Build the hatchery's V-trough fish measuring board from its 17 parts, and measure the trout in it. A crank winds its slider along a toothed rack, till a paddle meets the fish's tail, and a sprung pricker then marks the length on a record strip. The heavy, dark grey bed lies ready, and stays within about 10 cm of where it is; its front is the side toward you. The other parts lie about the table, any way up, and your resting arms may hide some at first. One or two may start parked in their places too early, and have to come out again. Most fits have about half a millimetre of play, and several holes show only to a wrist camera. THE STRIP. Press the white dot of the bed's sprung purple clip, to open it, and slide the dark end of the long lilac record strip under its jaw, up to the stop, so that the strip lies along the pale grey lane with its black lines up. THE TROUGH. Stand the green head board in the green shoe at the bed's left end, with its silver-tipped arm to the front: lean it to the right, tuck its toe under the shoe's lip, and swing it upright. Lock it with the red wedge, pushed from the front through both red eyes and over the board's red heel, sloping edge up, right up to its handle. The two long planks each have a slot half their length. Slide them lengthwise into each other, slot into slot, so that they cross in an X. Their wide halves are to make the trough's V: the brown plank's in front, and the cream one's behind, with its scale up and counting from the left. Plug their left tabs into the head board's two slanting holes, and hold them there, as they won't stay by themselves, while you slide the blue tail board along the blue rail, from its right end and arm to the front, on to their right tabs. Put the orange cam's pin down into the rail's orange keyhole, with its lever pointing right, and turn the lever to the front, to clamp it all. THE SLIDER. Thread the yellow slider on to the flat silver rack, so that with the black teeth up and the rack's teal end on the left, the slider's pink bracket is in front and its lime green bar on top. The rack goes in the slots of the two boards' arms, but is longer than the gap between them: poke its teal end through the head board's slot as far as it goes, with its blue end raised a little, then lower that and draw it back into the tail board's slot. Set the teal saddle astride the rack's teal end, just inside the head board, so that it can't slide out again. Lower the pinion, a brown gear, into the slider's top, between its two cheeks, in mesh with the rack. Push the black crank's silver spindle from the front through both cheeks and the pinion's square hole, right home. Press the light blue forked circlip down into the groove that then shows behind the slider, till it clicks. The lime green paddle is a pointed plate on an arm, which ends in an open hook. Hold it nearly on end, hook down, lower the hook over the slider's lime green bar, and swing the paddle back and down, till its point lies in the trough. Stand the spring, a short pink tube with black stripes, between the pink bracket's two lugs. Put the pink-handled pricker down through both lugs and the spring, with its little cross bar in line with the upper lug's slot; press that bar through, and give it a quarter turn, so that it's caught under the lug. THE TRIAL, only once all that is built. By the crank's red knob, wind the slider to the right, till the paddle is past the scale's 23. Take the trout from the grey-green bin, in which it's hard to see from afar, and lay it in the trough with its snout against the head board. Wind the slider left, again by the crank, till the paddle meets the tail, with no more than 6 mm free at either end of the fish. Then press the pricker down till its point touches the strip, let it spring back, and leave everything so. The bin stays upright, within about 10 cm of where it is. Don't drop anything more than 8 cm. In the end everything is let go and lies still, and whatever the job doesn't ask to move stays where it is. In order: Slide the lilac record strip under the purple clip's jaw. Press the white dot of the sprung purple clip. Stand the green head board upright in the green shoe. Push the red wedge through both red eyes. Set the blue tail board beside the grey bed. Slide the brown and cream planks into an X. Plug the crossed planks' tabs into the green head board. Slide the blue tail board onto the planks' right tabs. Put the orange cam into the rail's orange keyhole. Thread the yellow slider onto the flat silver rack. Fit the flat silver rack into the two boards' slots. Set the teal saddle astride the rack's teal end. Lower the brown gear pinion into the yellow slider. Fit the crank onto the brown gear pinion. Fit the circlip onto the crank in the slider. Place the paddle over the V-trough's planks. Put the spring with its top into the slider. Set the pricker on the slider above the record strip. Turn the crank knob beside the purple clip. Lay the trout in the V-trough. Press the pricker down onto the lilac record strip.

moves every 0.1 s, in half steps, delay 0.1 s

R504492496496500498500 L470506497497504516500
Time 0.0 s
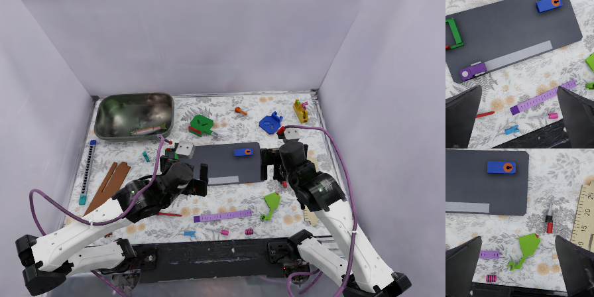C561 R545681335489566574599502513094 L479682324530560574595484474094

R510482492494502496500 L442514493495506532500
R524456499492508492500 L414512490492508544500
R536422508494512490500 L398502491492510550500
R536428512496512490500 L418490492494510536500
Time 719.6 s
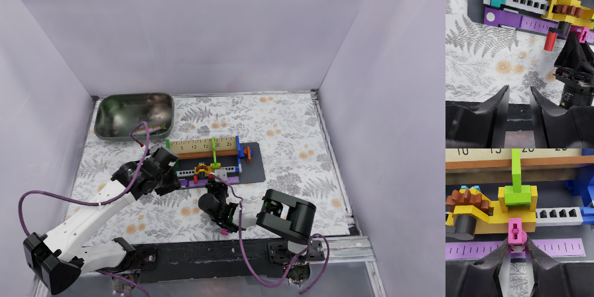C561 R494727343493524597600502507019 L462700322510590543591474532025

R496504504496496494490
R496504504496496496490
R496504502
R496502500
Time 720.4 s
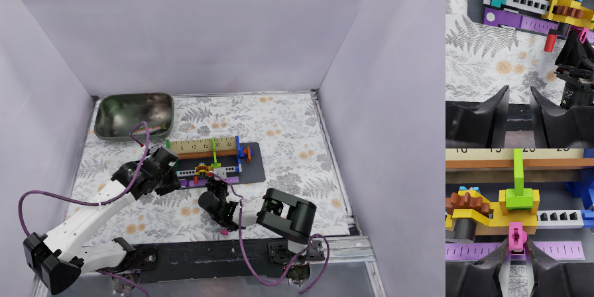C561 R494728344492525596600500508019 L462700322510590543591474532025

R496500498
R496500498
hold
hold
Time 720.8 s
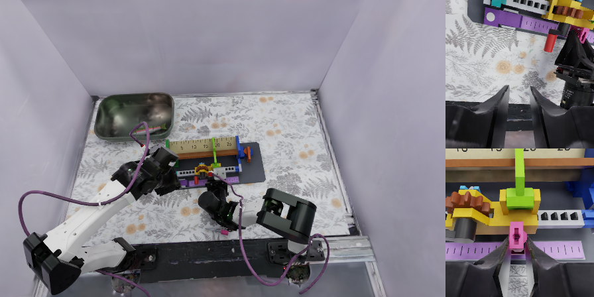C561 R494728344492526596600499508019 L462700322510590543591474532025

hold
R498500496
R494500492
R496500494500498502514
R496500494502498502514
R498500496502500502513
R500500498
hold
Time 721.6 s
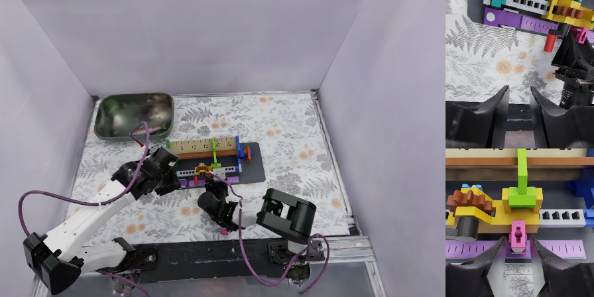C561 R494728343492526596600499509032 L462700322510590543591474532025

hold
hold
hold
R504502498
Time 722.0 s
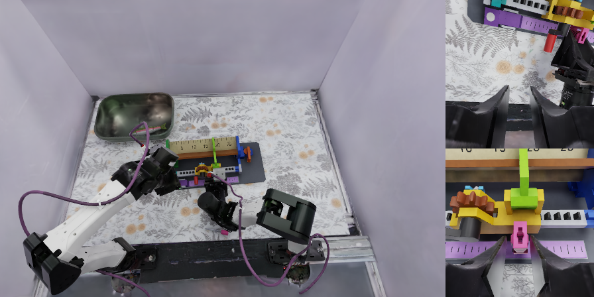C561 R493727343491525596600501509032 L462700322510590543591474532025

R506504498
R506506498
R513506489498502496500
R515504481498504496500
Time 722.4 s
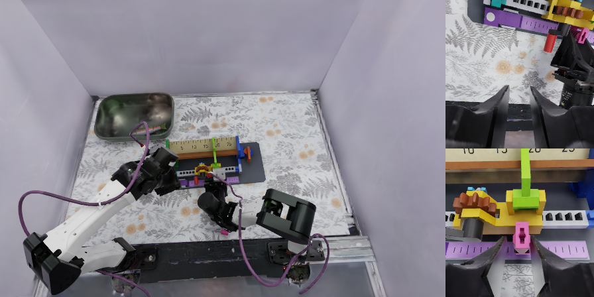C561 R493727343491525596600501509032 L462700322510590543591474532025

R514496463
R512484449500502498500
R516464465498500494500 L504500490498512504500
R523446489498500490500 L511500480498522506500
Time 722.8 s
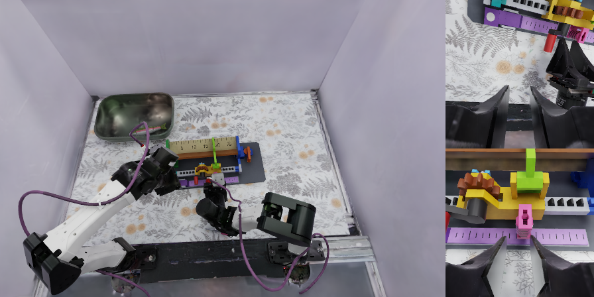C561 R492728337489526596599499512032 L462700322510590543591474532025

R525426513499500488500 L515500469498534508500
R523414523499498488500 L520498463496542510500
R513418523499496488500 L520496465496540508500
R505410520496490492500 L520492465496542508500
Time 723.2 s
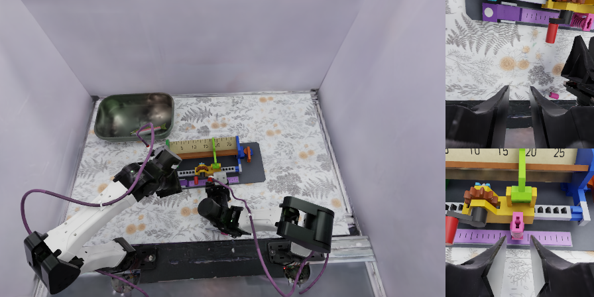C561 R495719337489526596599498512032 L463700319511590541595479521025

R503410518494488492500 L522490465498544506500
R505420516492488492500 L522486467498542504500
R507412518490484494500 L522484467500546504500
R507412516488482491500 L522482465500550506500
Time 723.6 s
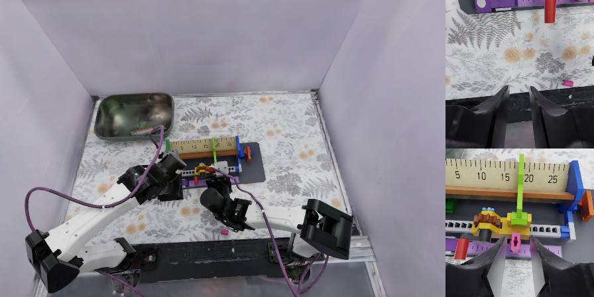C561 R496706339486526596599498515032 L465701315513592537599484504026

R507434512490484492500 L519482473500542504500
R506434510486480493500 L521482473500544504500
R506440510482476491500 L519484473500548506500
R503442514474472493500 L521486471500554508500
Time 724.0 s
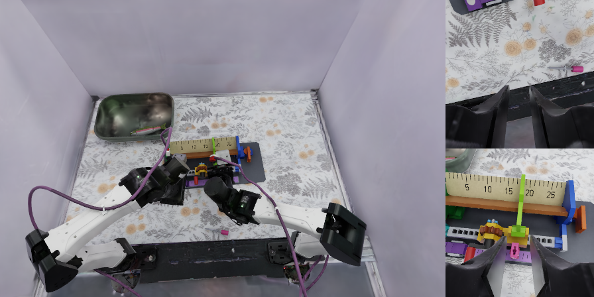C561 R496697342481530593598498520032 L466701311516592535598489485026

R497438514470470495500 L521486469500558510500
R492456510462466494500 L523488473500560510500
R488474507456462492500 L523492475500560510500
R488492507450460492500 L527498475500562508500
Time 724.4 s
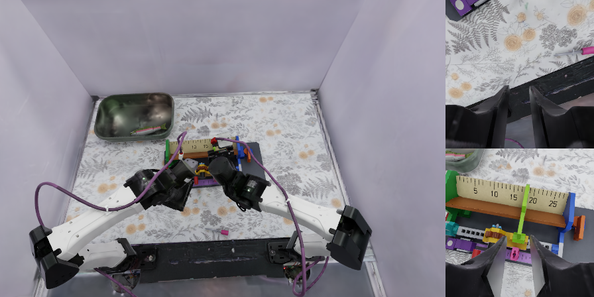C561 R496687347472541587595501530032 L468700307518594531592495461026

R488508507446458490500 L531502477500562508500
R490512502448458492500 L537506476498562508500
R492506498452458494500 L543510476498562508500
R496494494458458496500 L547514476496560506500
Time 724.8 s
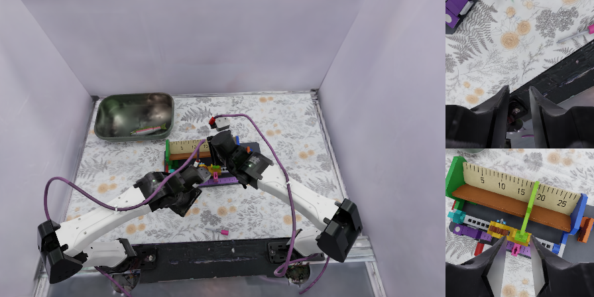C561 R495687352463559572591507541032 L471703304518595525578502438026

R498484492464460498500 L551516476496560504500
R503476488470460501500 L555518476496560502500
R507472484476462501500 L559522477496562500500
R507470480480464503500 L561526477494562500500
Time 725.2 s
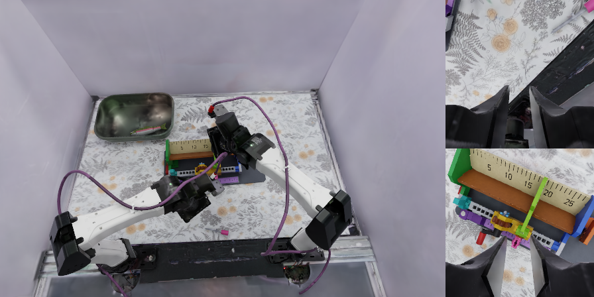C561 R495686355455570556585513552032 L475708301515597517559505419026

R505466478482466503500 L561528477494562498500
R503466476484470503500 L561530477494560498500
R503468476484472503500 L561532477494560498500
R503470472484474503500 L561534475494562498500
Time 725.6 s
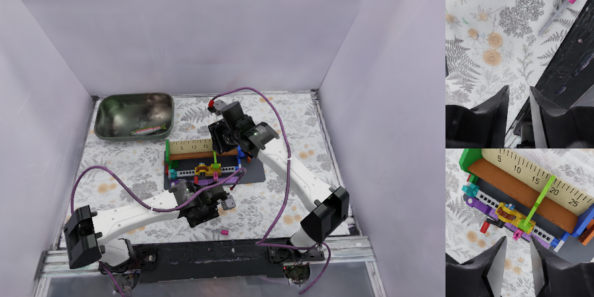C561 R495683355449573545578517560032 L481715297514599510534505406026

R503472470484476503500 L559538475494562500500
R499476468484480503500 L557536477494558498500
R497478468486482503500 L553530480494552496500
R497480470486484503500 L549522484494546494500
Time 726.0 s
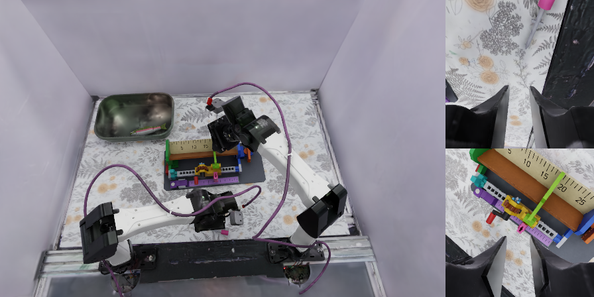C561 R495681353446575537573521565032 L486723294510599505508504400026

R499482476490486506500 L541510488494534492500
R497482478492488506500 L537506486494526494500
R497482480494490506500 L535506484494522494500
R497480482494492506500 L533508483492520496500
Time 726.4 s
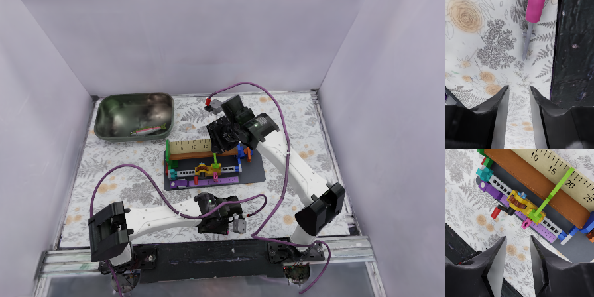C561 R495681351444577532571524567032 L489726294509600503493503400026

R495480484494492506500 L531510481492520496500
R493478484494492506500 L529508483492518496500
R491478482494492506500 L529506483492518496500
R493480482494492506500 L529504483492516494500
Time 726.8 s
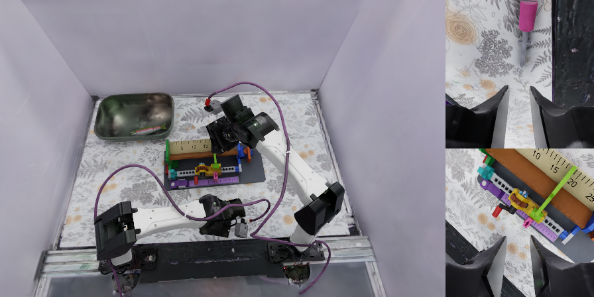C561 R494681350444577530570525567032 L490729293507600501486502401026

R495480484494492506500 L527500485492512494500
R497480484496492506500 L523496485494510492500
R497478486496494506500 L521492485494508492500
R497478486496494506500 L521492485494506494500
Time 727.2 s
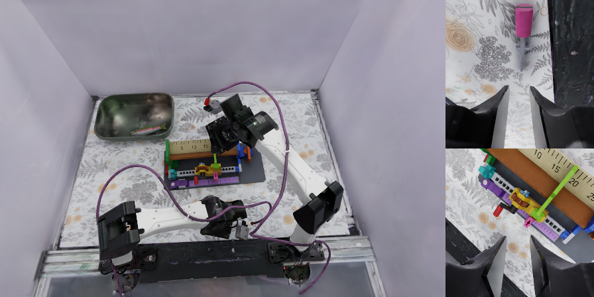C561 R494681350444578529570525567032 L491730293506600501483502402026

R497478486498494506500 L519492487492506494500
R497482488498494506500 L519492487492504494500
R498490490 L515494489494504494500
R502494494 L510496490496502498500
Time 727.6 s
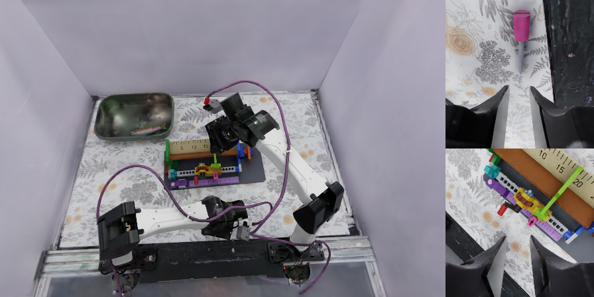C561 R493679349442577527568528568032 L492730292508600499481501402026

R502494496 L504498494
R500494500 L502498498
R502496500
R502496500 L496502500
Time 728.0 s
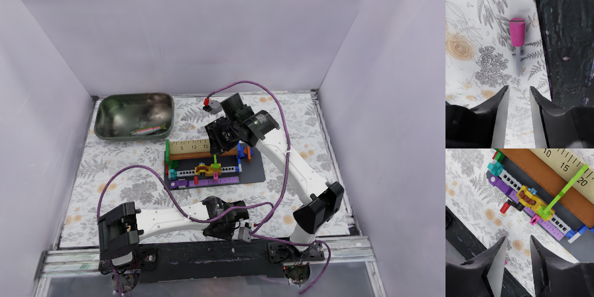C561 R493679348441577525567529568032 L494729291510599498480500402026

R502496500 L496502500
R502496500 L496502502
R502496500
R502496500
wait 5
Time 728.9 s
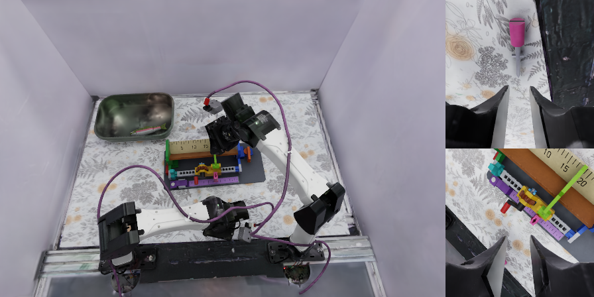C561 R493678348441576526567529569032 L494729291510599498480500402026

R500504502
R500504502
R500504502 L502512506502498498500
R500504502 L505524512502498496500
R500504502 L504536510
R500504502 L500544508
R500504502 L496544508
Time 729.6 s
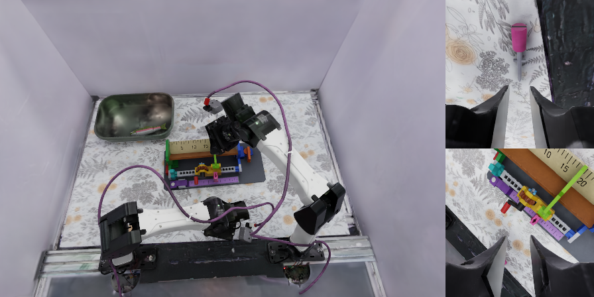C561 R493678348441576526567528569032 L494731291511599498480500402026

R500504502 L496532508
R500504502 L498526506
L496522504502498500500
L494526502
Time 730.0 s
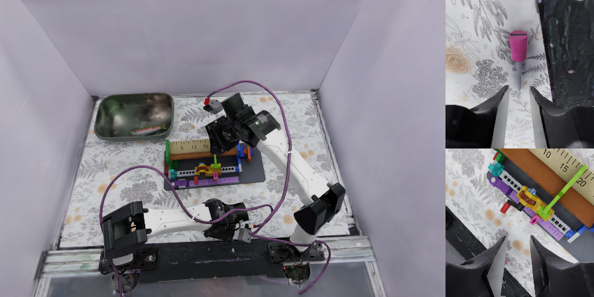C561 R493678348441576526567528569032 L495735291511599498480500402026

L490528500
L488530499500498504500
L490522500
L494516500
